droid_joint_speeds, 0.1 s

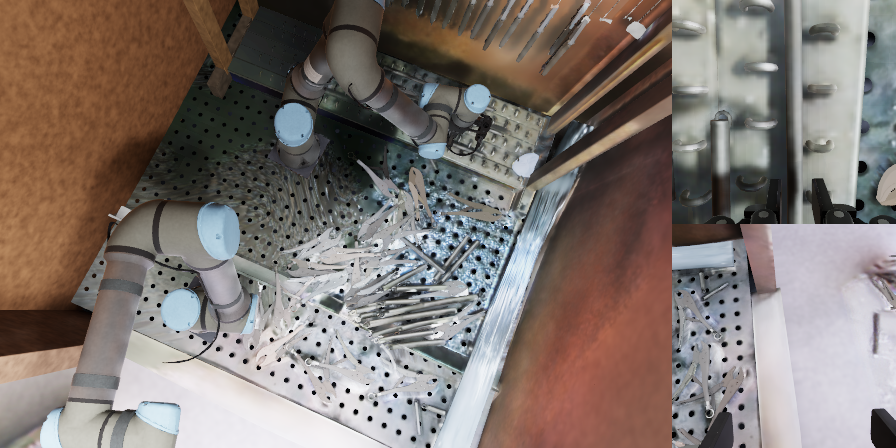R joints 25 -114 102 -89 -65 -63, 375 -535 554, 48 0 -88, 0 -100 0, 87. L joints 109 -68 117 -137 -89 12, 443 609 128, 0 0 -100, 11 -99 0, 23. Camera 380 -106 1586, -9 17 -98, 88 48 0

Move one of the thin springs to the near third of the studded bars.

[0.00, 0.00, 0.00, 0.00, 0.00, 0.00, 0.00, 0.00, 0.15, 0.04, -0.19, 0.00, 0.00, 0.73]
